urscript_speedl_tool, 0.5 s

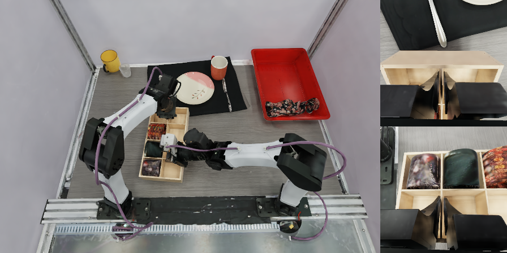R -100 812 307, -88 46 10, 9 -4 100, 4. L -101 814 507, 8 88 46, 99 -4 -10, 3. Camera 911, -1 87 48, 100 2 0

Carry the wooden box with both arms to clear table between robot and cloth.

speedl(in_tool([-0.044, -0.001, -0.087, -0.07, 0.00, 0.04]), a=5) # right
rq_move(255) # right
speedl(in_tool([-0.002, 0.114, 0.000, -0.03, 0.01, 0.07]), a=5) # left
rq_move(255) # left
